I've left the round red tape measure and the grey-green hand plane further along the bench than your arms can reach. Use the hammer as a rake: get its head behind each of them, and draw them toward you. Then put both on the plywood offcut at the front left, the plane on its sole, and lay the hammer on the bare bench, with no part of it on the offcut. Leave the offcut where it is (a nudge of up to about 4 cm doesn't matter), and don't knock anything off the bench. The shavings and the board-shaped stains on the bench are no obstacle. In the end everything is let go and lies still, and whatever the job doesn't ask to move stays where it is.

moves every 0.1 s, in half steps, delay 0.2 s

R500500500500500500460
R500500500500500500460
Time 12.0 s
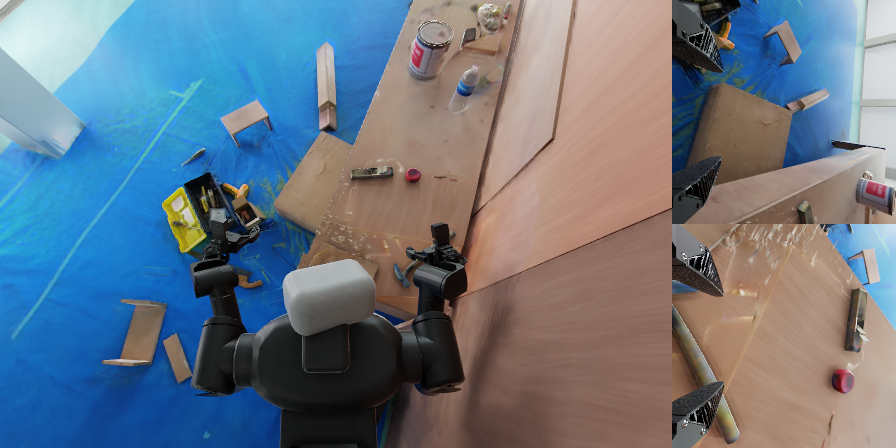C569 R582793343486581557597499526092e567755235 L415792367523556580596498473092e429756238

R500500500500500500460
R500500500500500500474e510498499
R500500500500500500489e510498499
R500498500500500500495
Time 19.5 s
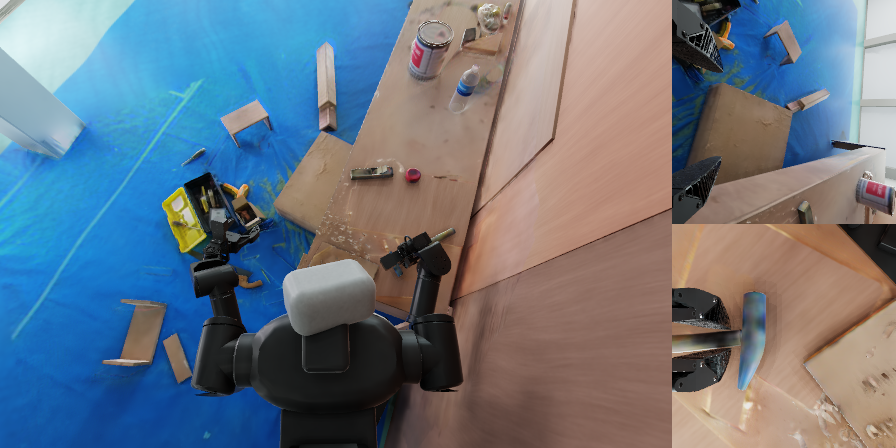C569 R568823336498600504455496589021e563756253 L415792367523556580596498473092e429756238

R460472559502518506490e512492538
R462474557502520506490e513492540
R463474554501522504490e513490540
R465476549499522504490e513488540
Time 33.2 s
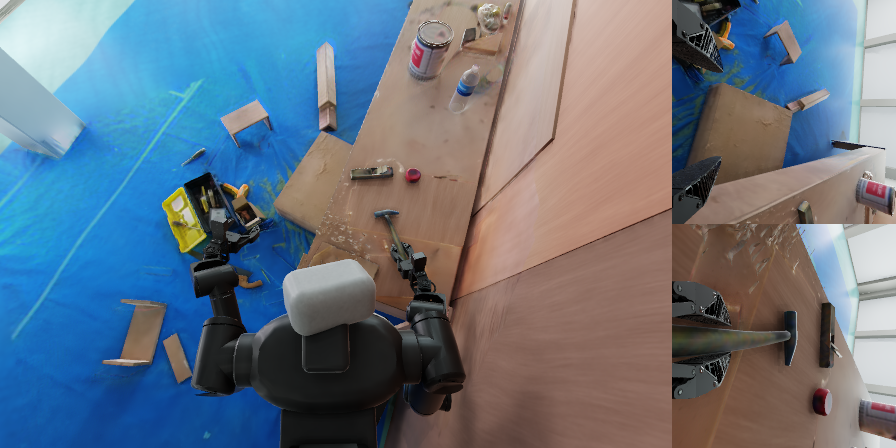C569 R565819355478549584597501525029e561753222 L415792367523556580596498473092e429756238

R479376566506500498490e490510533
R484374556508502498490e489508531
R487380544508502498490e491508530
R490390535508502499490e492506528
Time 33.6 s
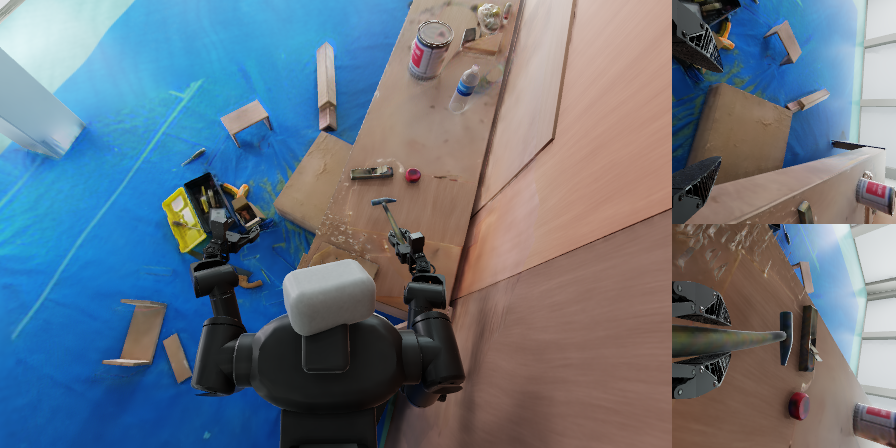C569 R561803364480553582597501524029e559754227 L415792367523556580596498473092e429756238

R492402528508502499490e493506525
R495418523508502499490e494504521
R495438518508502499490e497502516
R497456516508500499490e499502509
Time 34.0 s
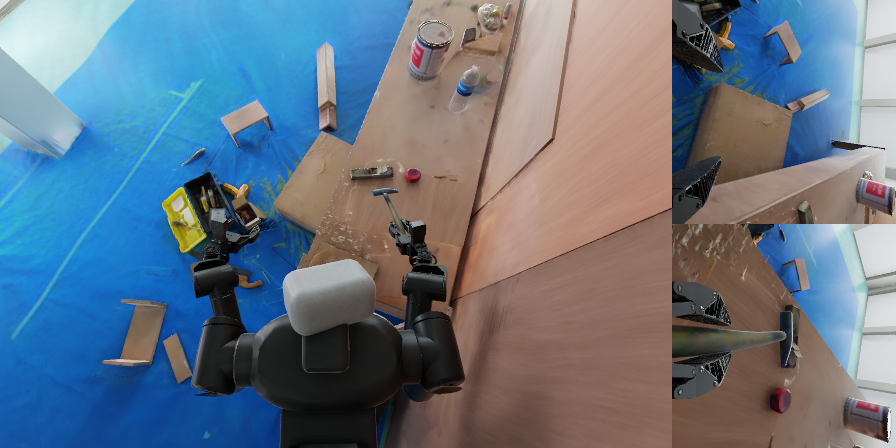C569 R560791366482554582598501521029e558755231 L415792367523556580596498473092e429756238

R497470516506498500490
R499472515506498500490
R499472515508500499490
R500474513508500499490
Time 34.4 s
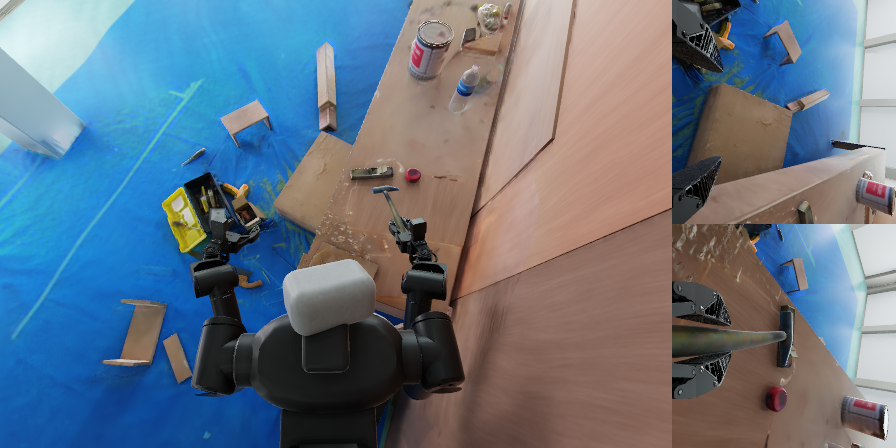C569 R560788366482554582598501521029e557755232 L415792367523556580596498473092e429756238

R500474513508500499490
R501482508
R500486506
R499490504
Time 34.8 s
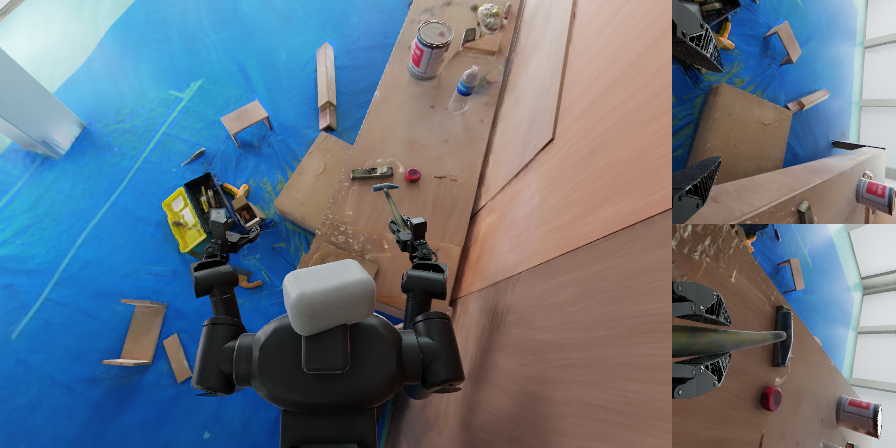C569 R560786367482552583598501521029e557755232 L415792367523556580596498473092e429756238

R499494504
hold
hold
hold
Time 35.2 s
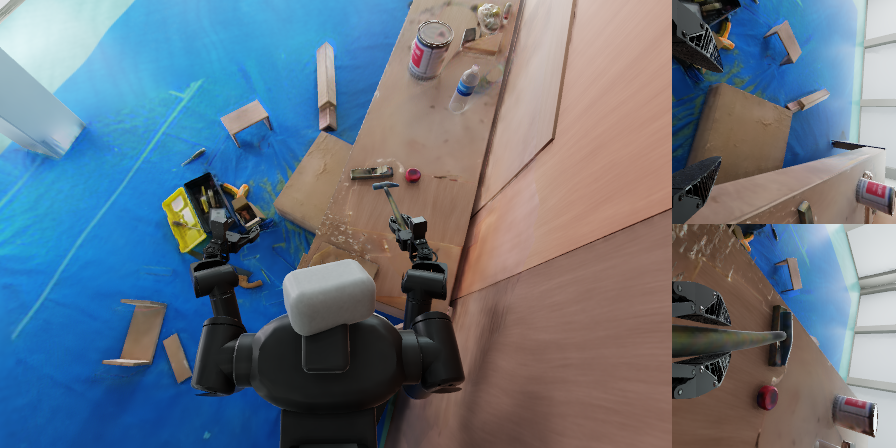C569 R560784368482551584598500521029e557755232 L415792367523556580596498473092e429756238

hold
R497504505e502502508
R487514523496502501490e500504525
R470526550494502502490e498506553
R450534573492502502490e496506579
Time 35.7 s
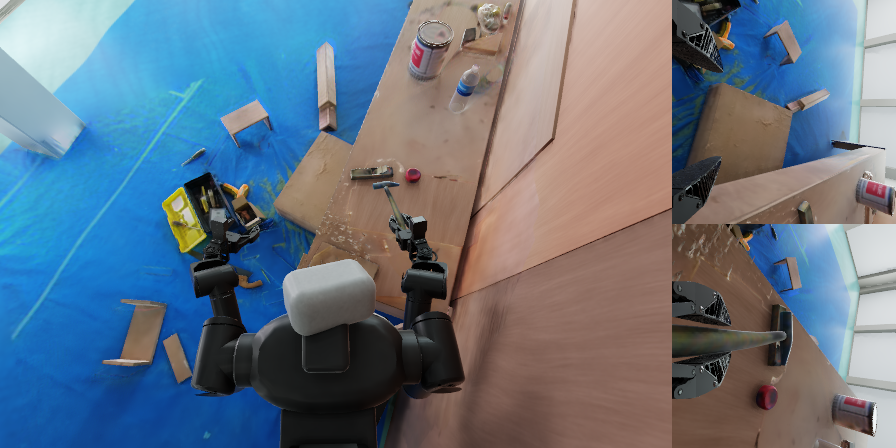C569 R560785370483552584598501520029e557756236 L415792367523556580596498473092e429756238

R438538589490502501490e495502601
R431538598486502496490e494494618
R429530605486502490490e491484629
R435520603486500482490e491470635
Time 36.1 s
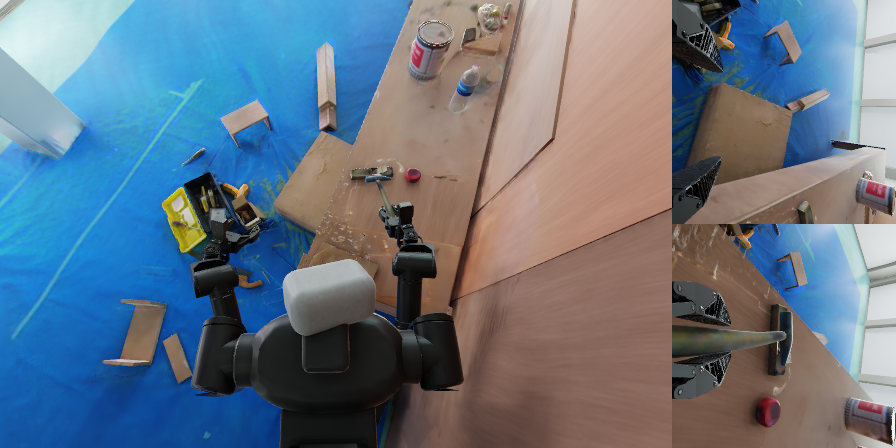C569 R551793384485557581599502517029e556756250 L415792367523556580596498473092e429756238

R450508598486500475490e491458635
R473494591486502469490e491446629
R497478581488504462490e493438620
R519466572491506461490e492434606
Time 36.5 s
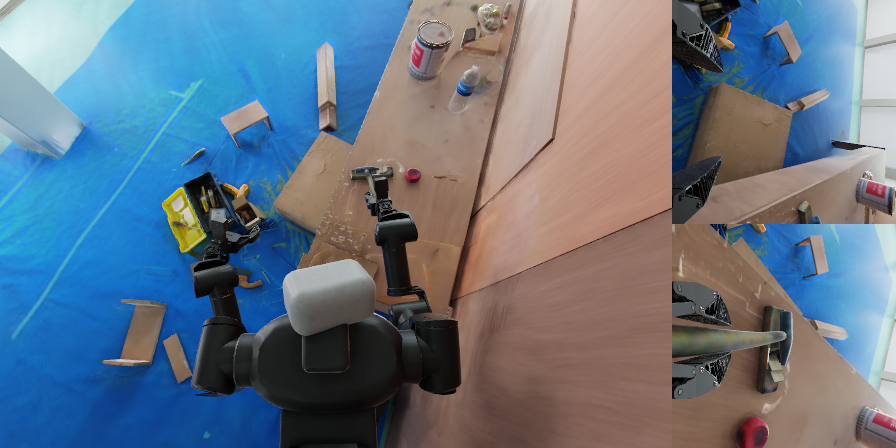C569 R540798405497569573598488515029e554748277 L415792367523556580596498473092e429756238

R534456560494506462490e494436586
R543456547495508466490e495442569
R540460533497506472490e497454549
R530472520498504482490e498472528
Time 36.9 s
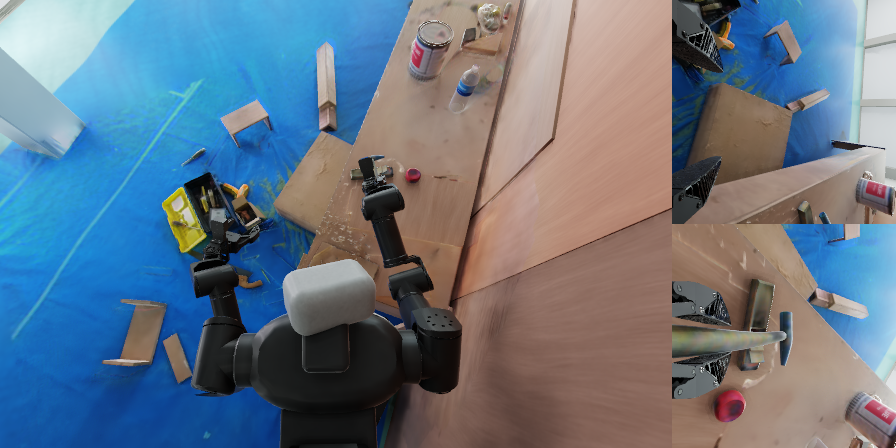C569 R545791416519570569593464511029e553738295 L415792367523556580596498473092e429756238

R515490508499502492490e501488510
R509498501
R508502498
R508500499
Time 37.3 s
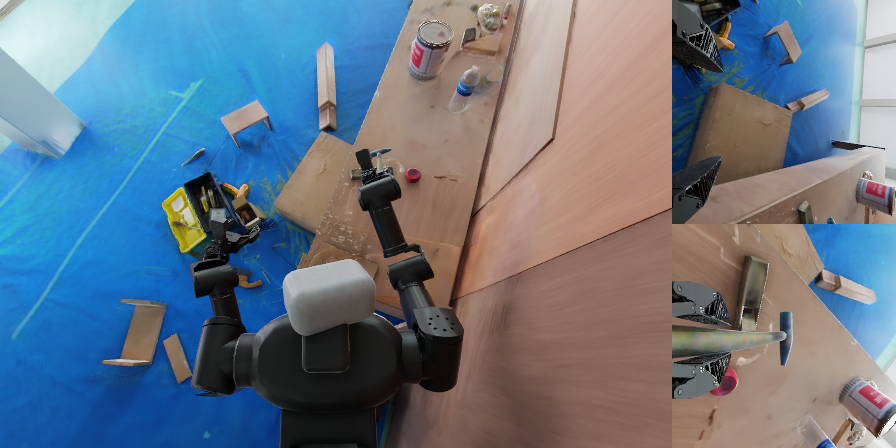C569 R547788419524569568590458510029e552733300 L415792367523556580596498473092e429756238

R508500499
R506500500
R506500500
R504500499
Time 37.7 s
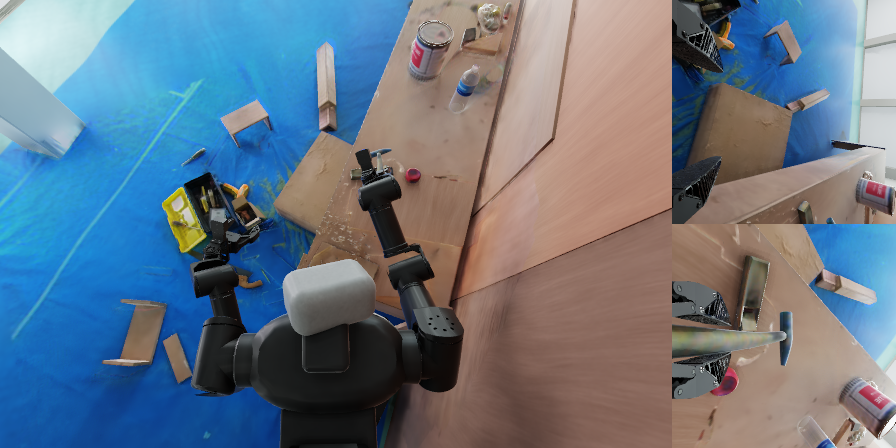C569 R547788419525569568590458510029e552733300 L415792367523556580596498473092e429756238

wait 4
R497516503498498501490e503496503
R494554506496496499490e510488511
R503584503492496501490e514480518
R518574496491500499490e513482515
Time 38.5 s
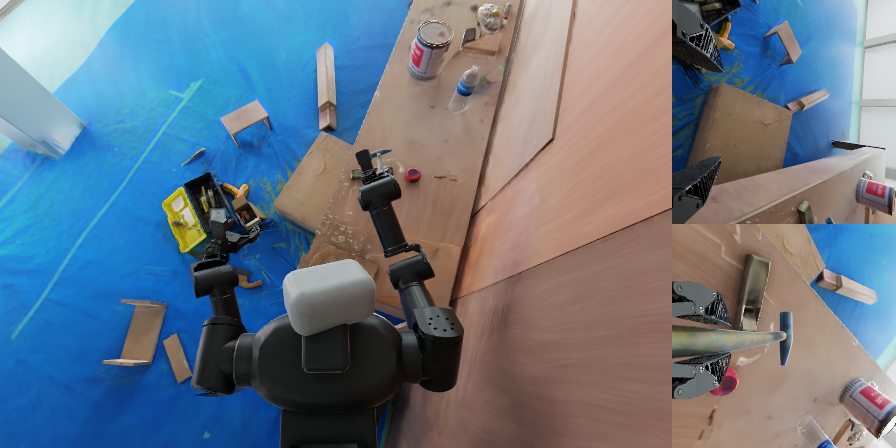C569 R547790420524569568590458511029e553732300 L415792367523556580596498473092e429756238

R520534498e507490508
R506502504
R499496503
hold
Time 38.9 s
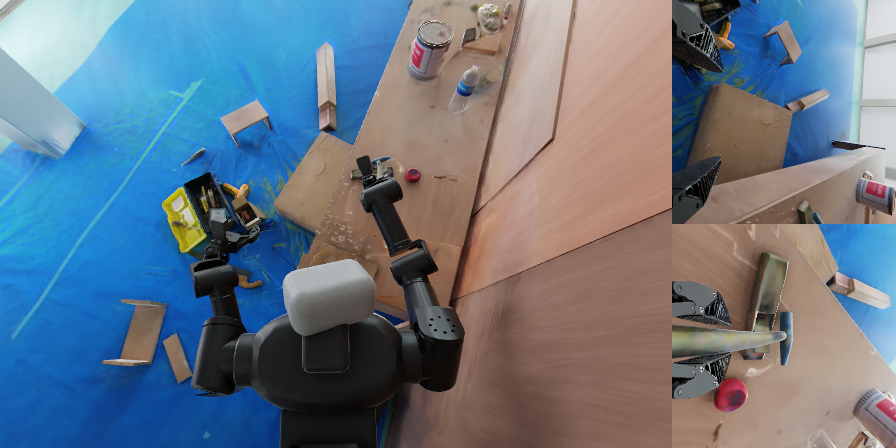C569 R549801419524572565590458513029e555730303 L415792367523556580596498473092e429756238

hold
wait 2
R499502498e503504497
R499504492502502499490e507512489
R500506481506504498490e514524479
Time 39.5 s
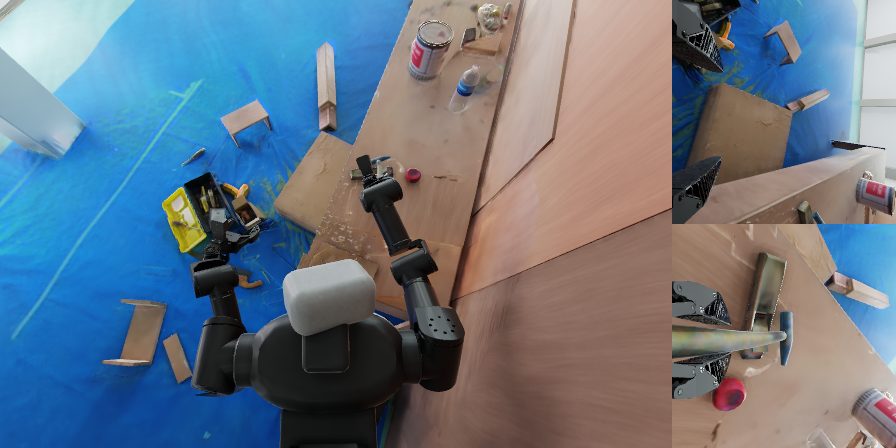C569 R549801419524572565590458513029e555730302 L415792367523556580596498473092e429756238

R498512469508506499490e521536466
R494516456510508499490e524544457
R489516440510508497490e527548447
R484516423510508497490e528550438
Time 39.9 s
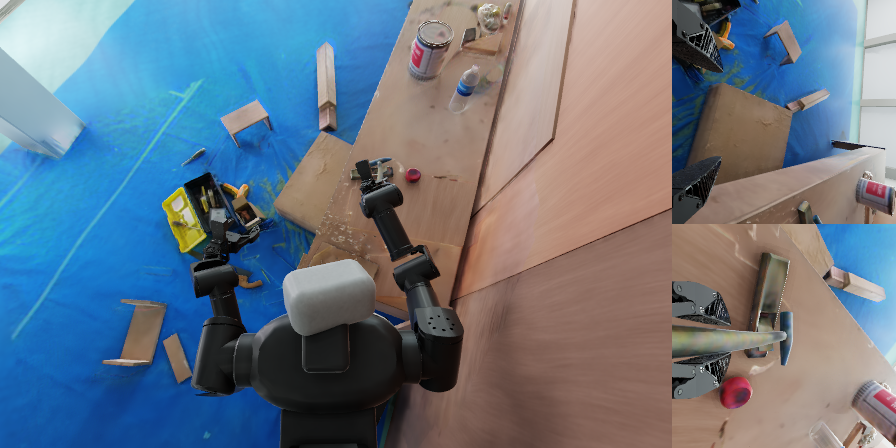C569 R549801415527568568590457507029e558734298 L415792367523556580596498473092e429756238

R482520405506508500490e532550429
R476520388504508501490e534546424
R474518374502508499490e535542421
R473514364498506501490e534536417
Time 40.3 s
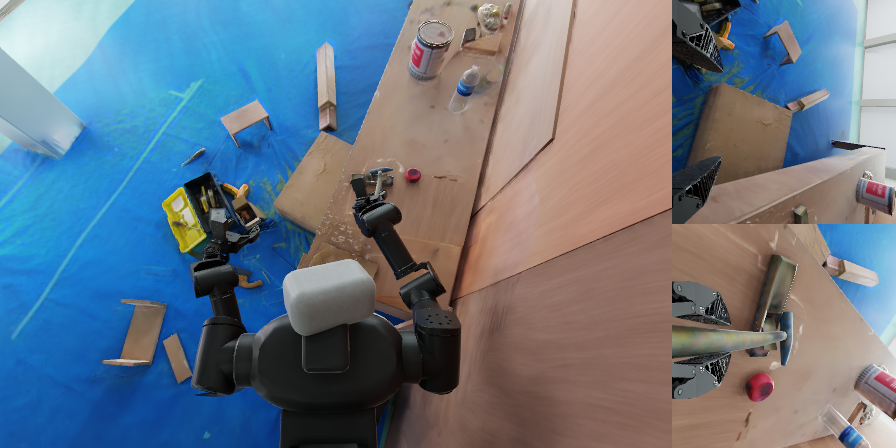C569 R546803400533563570589455497029e564744286 L415792367523556580596498473092e429756238

R473510359496506501490e532530418
R476506361494504502490e532522422
R478502366492504502490e529516428
R481498378492502502490e523512436
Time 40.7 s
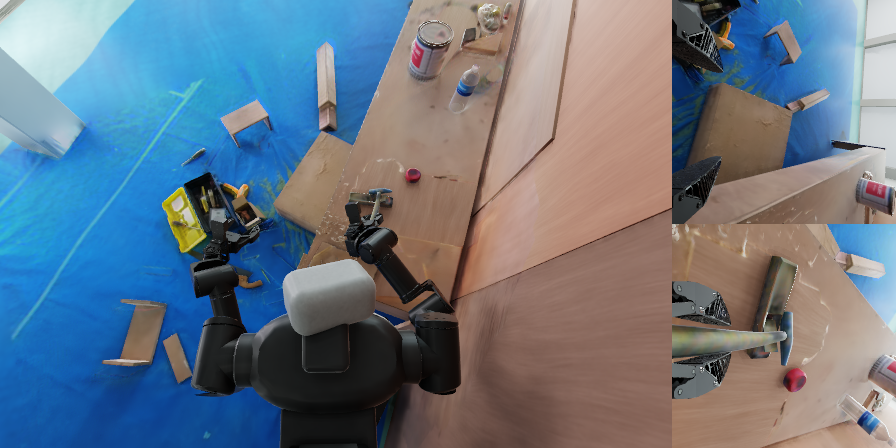C569 R542804374538563568589456492029e570750271 L415792367523556580596498473092e429756238

R486496397492502501490e520508445
R491498421494500500490e514504460
R495498451e508502474
R499502477e505500488
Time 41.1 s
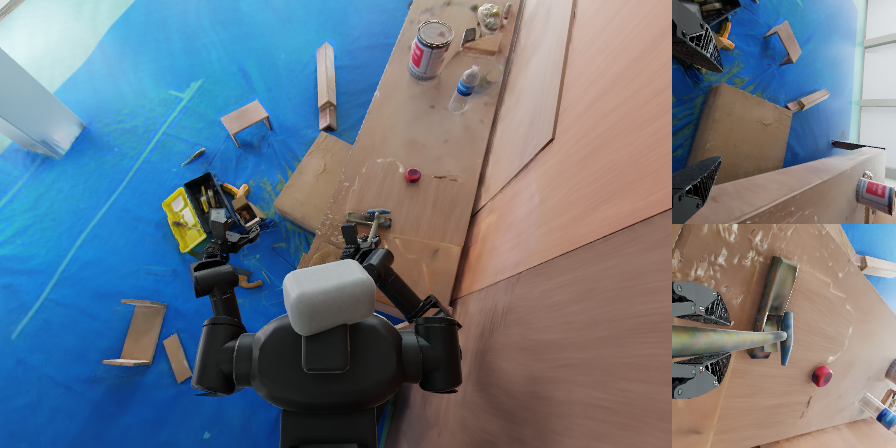C569 R539803352538567564589456492029e575752259 L415792367523556580596498473092e429756238

R500502494
R501502497
R501502497
R501502497
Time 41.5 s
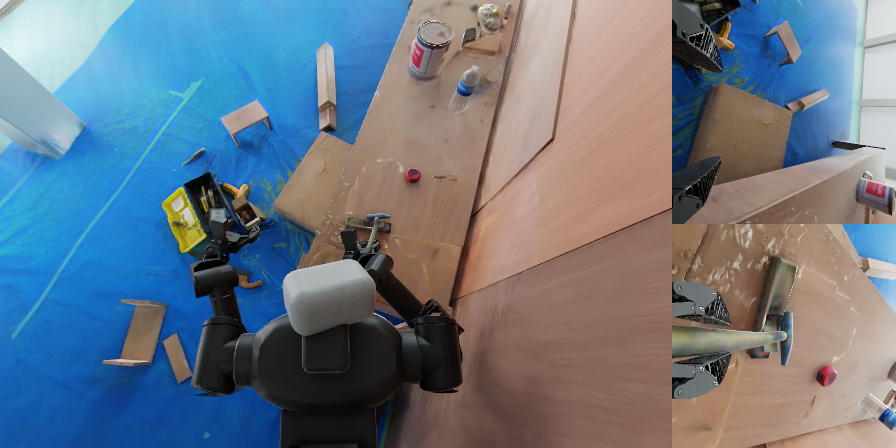C569 R538802347538567564590456493029e576752257 L415792367523556580596498473092e429756238

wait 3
R508502512500502500490e496500506
R529500551503508501490e493498523
R564492606509516501490e489494545
R602478654515522501490e488488567
R624466676517526507490e487480582
R640458680514528512490e485472591
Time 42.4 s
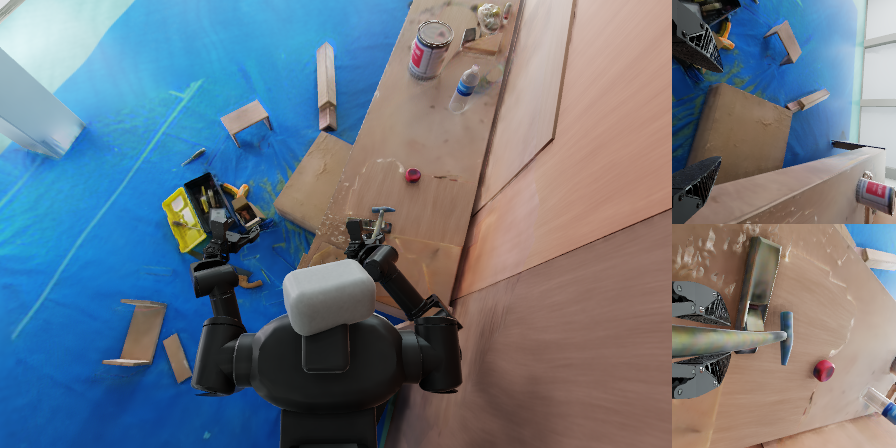C569 R546803360541566563590457487029e575752262 L415792367523556580596498473092e429756238

R646454671514528517490e484464593
R640454652514528523490e483458592
R620462625511524526490e485454585
R593470600507518529490e487454576
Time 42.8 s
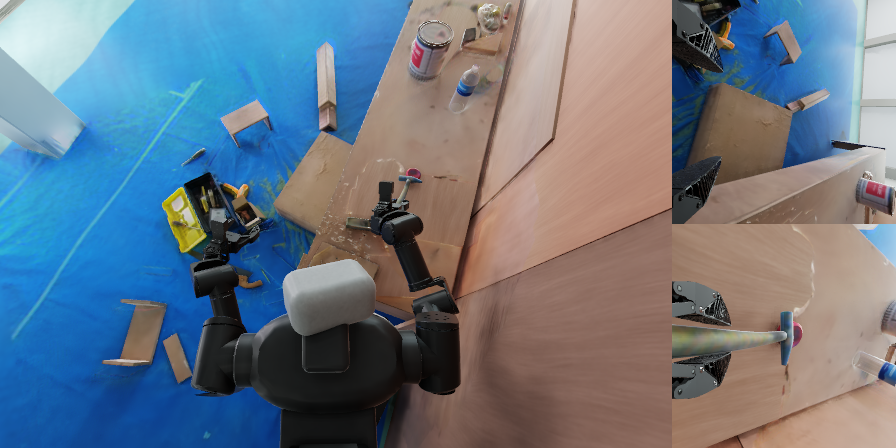C569 R572797394545565561589468468029e572746279 L415792367523556580596498473092e429756238

R563478576507512527490e488458561
R537484555505508523490e489466545
R517490534503504516490e493478530
R506490517502502508490e498488513
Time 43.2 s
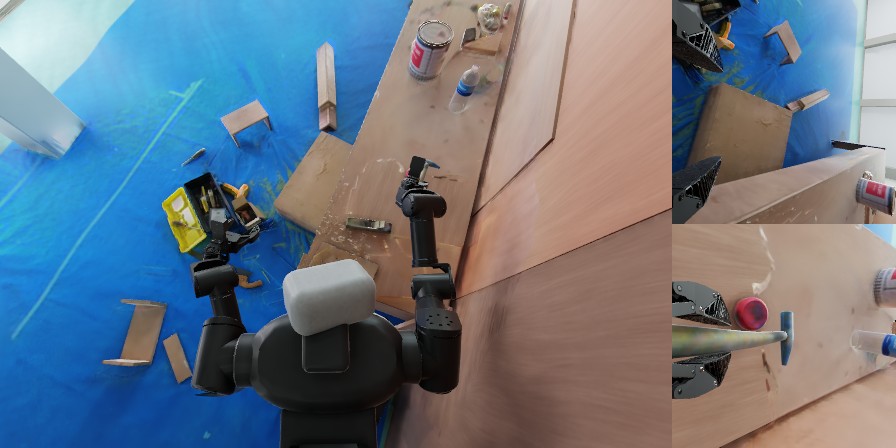C569 R589794411539570559589486457029e570739291 L415792367523556580596498473092e429756238

R499492509
R498492507
R500492506
R501492508
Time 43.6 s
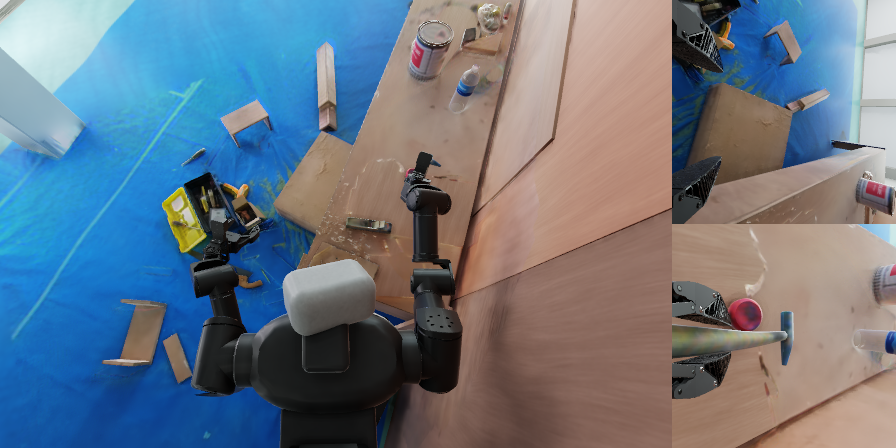C569 R590793414537572559589490456029e569736294 L415792367523556580596498473092e429756238

R501492508
R500492506
R499496503
hold
hold
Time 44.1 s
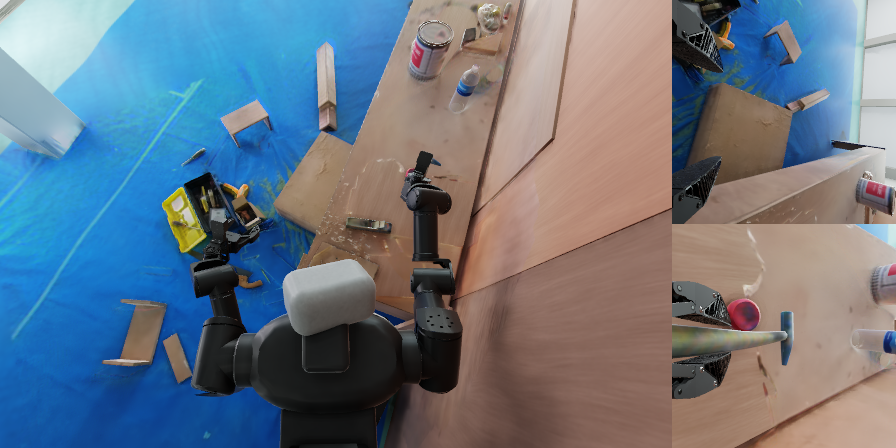C569 R590793414537572559589491456029e569736295 L415792367523556580596498473092e429756238

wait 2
R503518501e492500501
R503558501499504498490e475500506
R494596494496504499490e461500510
R481592487492500501490e465498509
R485546492e483498506
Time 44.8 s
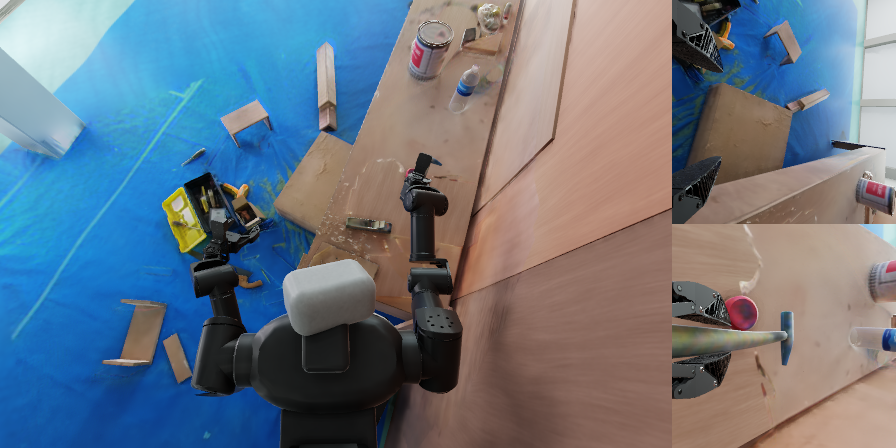C569 R591798416539570560589490455029e566736295 L415792367523556580596498473092e429756238

R498506501
hold
hold
hold
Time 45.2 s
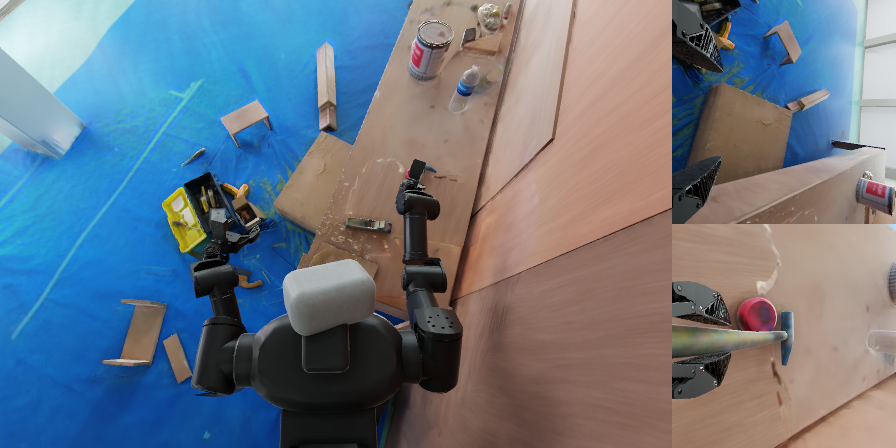C569 R589807415538572558589489455029e563736296 L415792367523556580596498473092e429756238

R498502494e500506494
R491504484501502497490e498518482
R479506469502502493490e495532464
R461512452501502491490e491544446
R439512434502504493490e488552430
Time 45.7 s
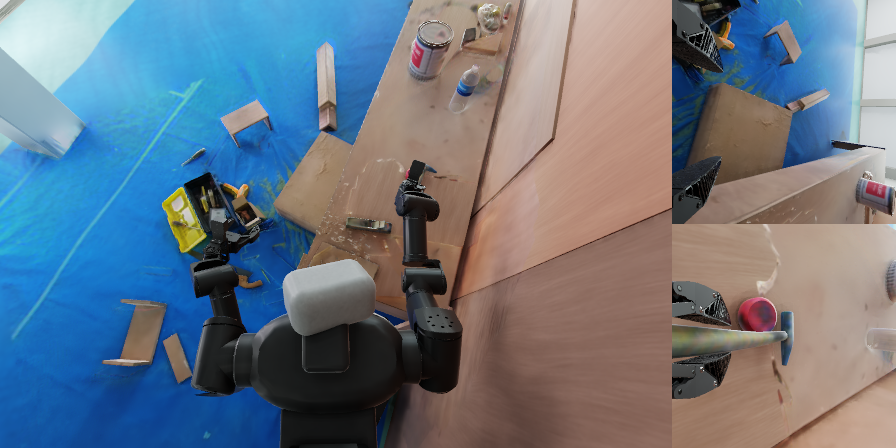C569 R588806413540571558588488454029e562738294 L415792367523556580596498473092e429756238

R420514416503502495490e486554416
R405516400499500498490e486552406
R396514386499500503490e486546404
R392508381497500505490e486538404
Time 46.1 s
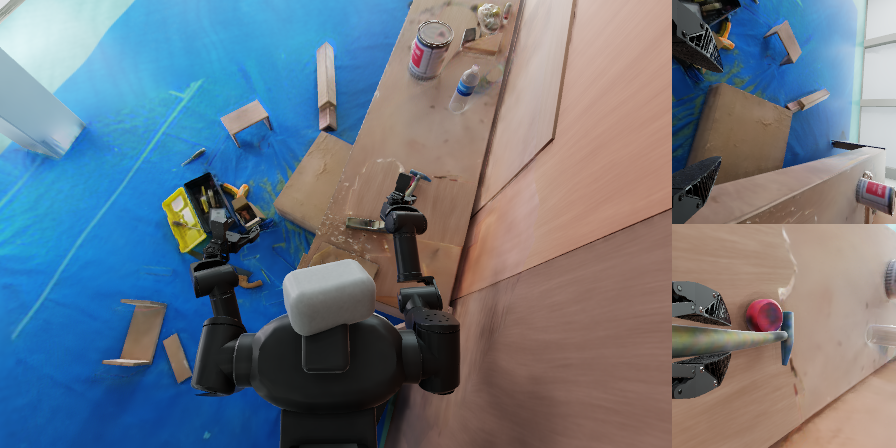C569 R577807400545568558586485450029e560747280 L415792367523556580596498473092e429756238

R399504381496500506490e488530409
R413502394494500508490e489520421
R432500415496500508490e490514438
R459500444e493508460
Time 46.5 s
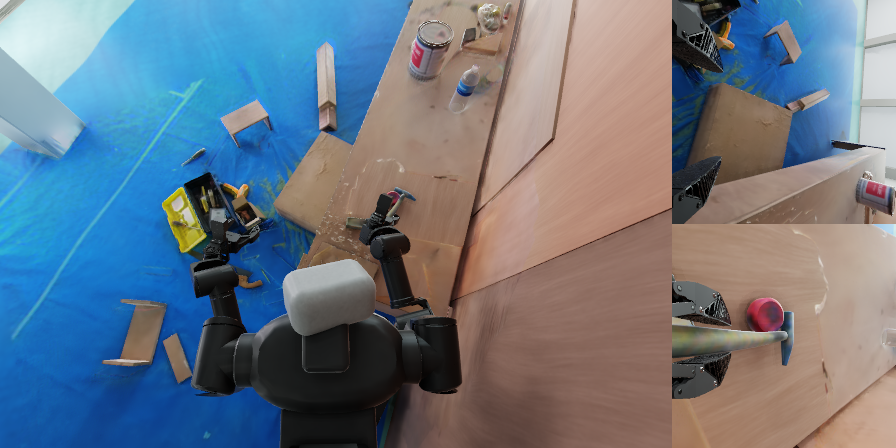C569 R558807377544570556585487449029e558754263 L415792367523556580596498473092e429756238

R481502473e496504482
R494504489
R499504496
R497504497
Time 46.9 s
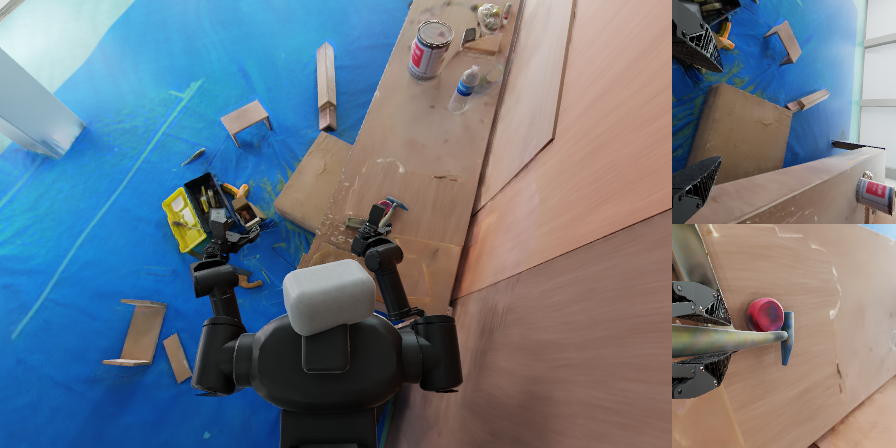C569 R551806368542572556586489449029e557756256 L415792367523556580596498473092e429756238

R497504497
R499504496
R499504496
R499502496
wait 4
R503498503e501500502
R511494515503498501490e501500504
R527488531506496500490e502500506
R543480543508494499490e502498508
R558476550511494501490e503498510
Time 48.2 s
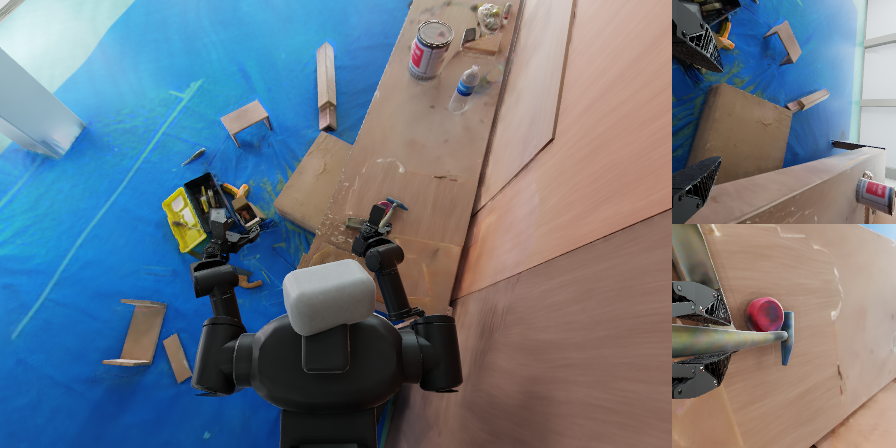C569 R552807369541572557586489451029e557756256 L415792367523556580596498473092e429756238

R570474553511496501490e504498511
R581476549510496499490e504498513
R588478543508494499490e504498513
R594482531505494503490e504498511
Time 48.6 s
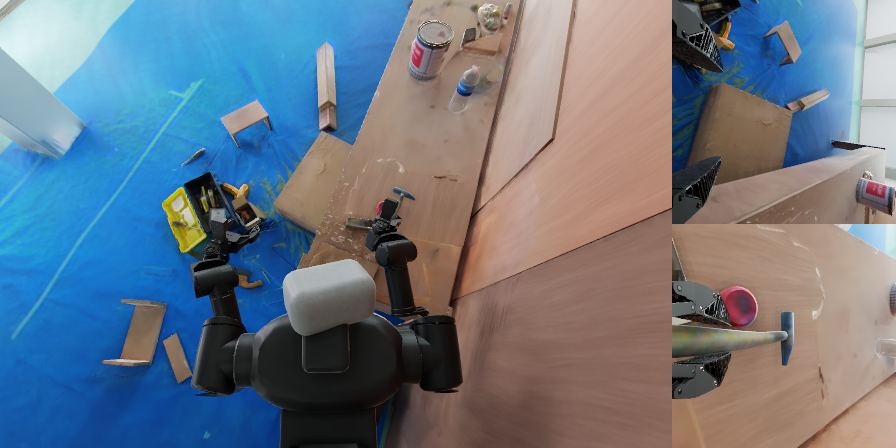C569 R563804378538568563589492456029e558755257 L415792367523556580596498473092e429756238

R601486520503498503490e506498513
R604490509501500504490e506498513
R597498496498500507490e506498511
R592500485497500509490e504498511
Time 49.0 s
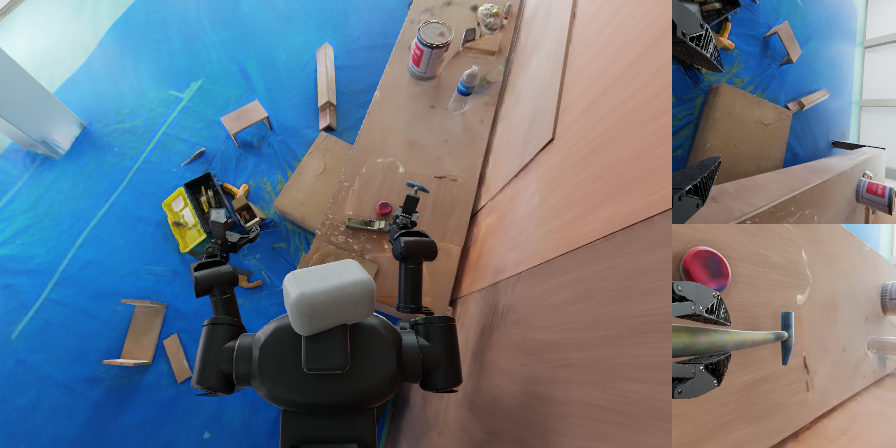C569 R580803383533568566592493460029e559755259 L415792367523556580596498473092e429756238

R586502479497502509490e503498510
R576502475497504511490e504498507
R561502474497504511490e504498507
R551500477499506509490e502498506
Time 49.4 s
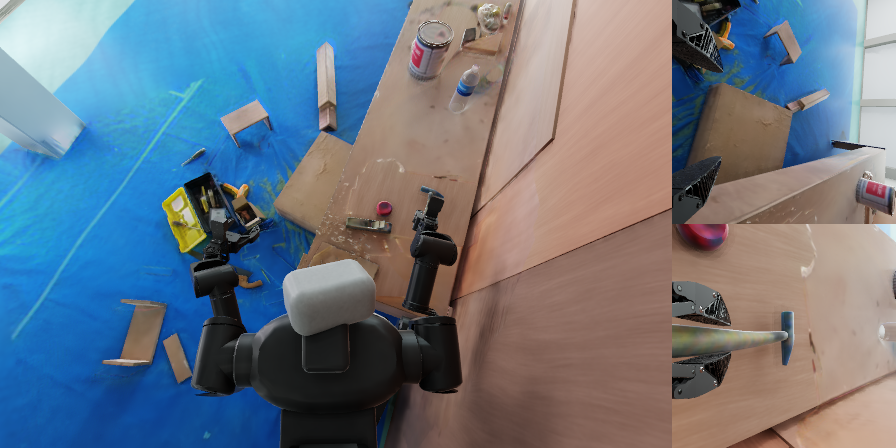C569 R598806377528573562592498461029e559755261 L415792367523556580596498473092e429756238

R537498484500504506490e501498504
R521496493e501500504
R509492501e501500502
R504492505
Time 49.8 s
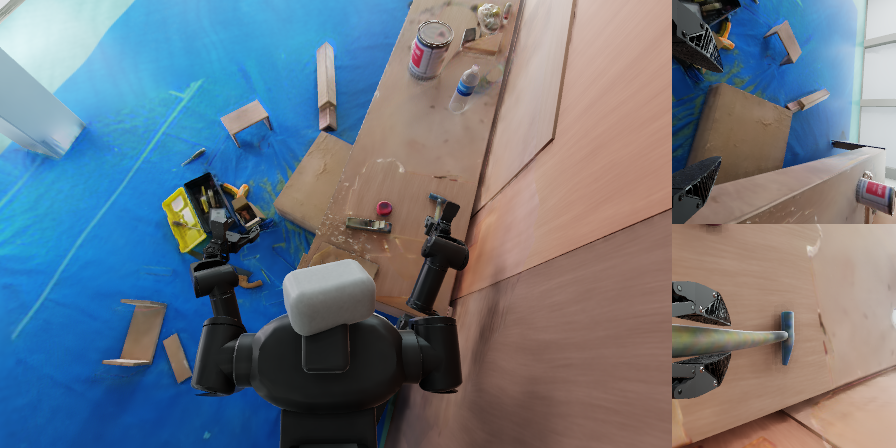C569 R605807373526576560591501459029e560755261 L415792367523556580596498473092e429756238

R502492506
R502492506
R502492506
R502492506
R502494506
R501494504
R501496504
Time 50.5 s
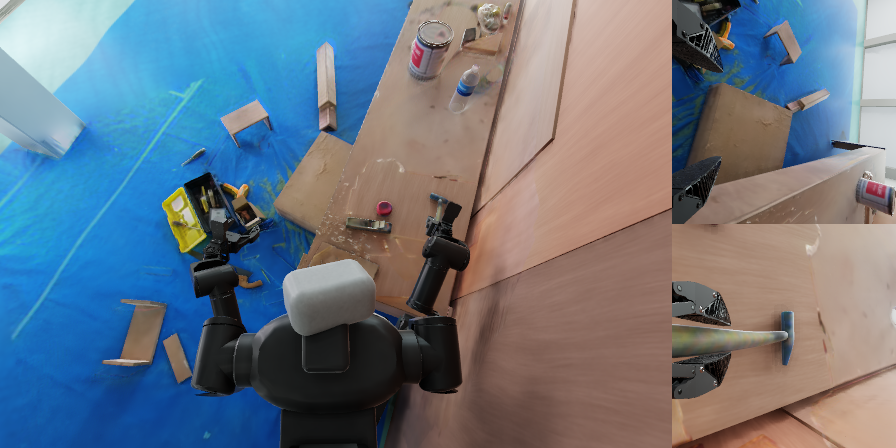C569 R606807373526576560591502459029e560755261 L415792367523556580596498473092e429756238

hold
hold
hold
R501506502e499500498
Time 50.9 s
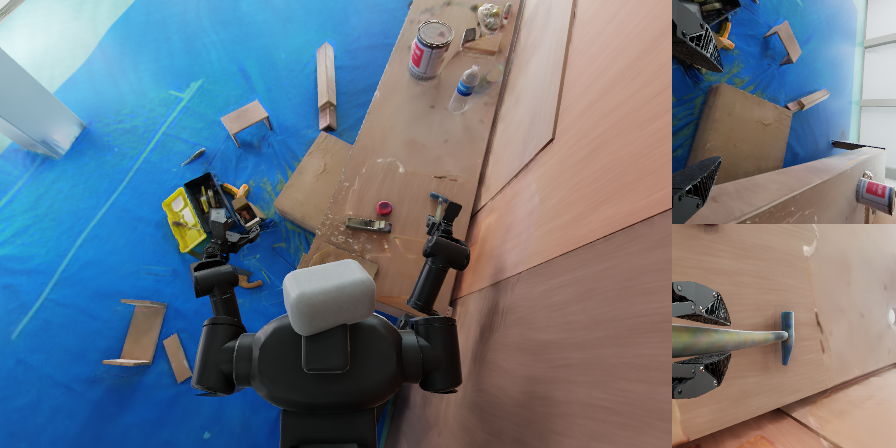C569 R606806373526575561591502459029e560755261 L415792367523556580596498473092e429756238

R502518506504500499490e499502492
R501536510507500496490e498504480
R499556503508500493490e496506470
R494572494508498493490e497506463
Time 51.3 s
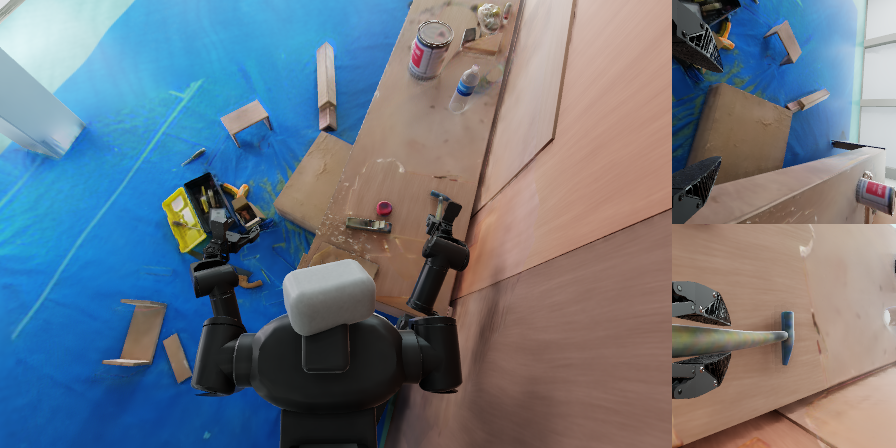C569 R607808376527572564591502459029e560755260 L415792367523556580596498473092e429756238

R492574488508498493490e497506463
R490580476504498494490e497506463
R488580468503500495490e495504466
R489568466501500497490e496504470
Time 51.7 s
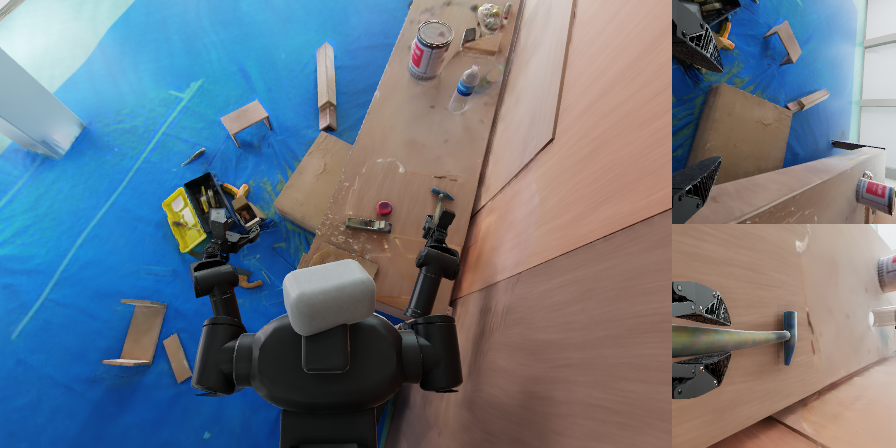C569 R608816378531564571591501460029e559756255 L415792367523556580596498473092e429756238

R490552468e497502478
R491536473e498502488
R492526482
R493522485
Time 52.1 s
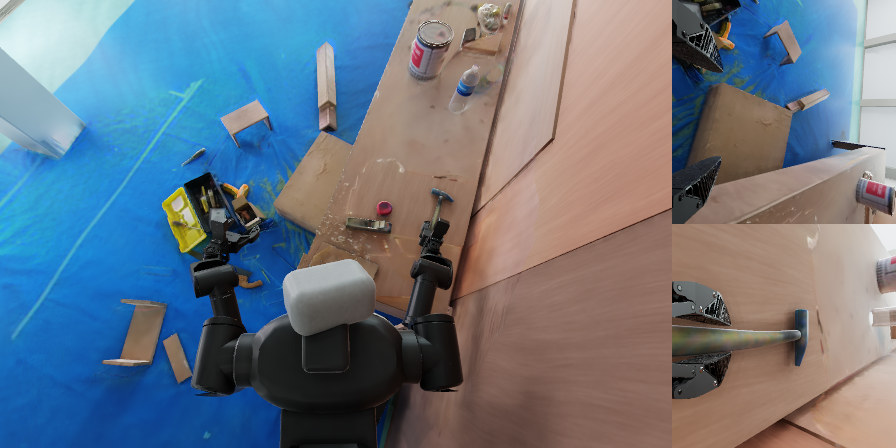C569 R607823375532560573591501460029e559756251 L415792367523556580596498473092e429756238

R493522485
R493520485
R493520485
R494518487
R496512493
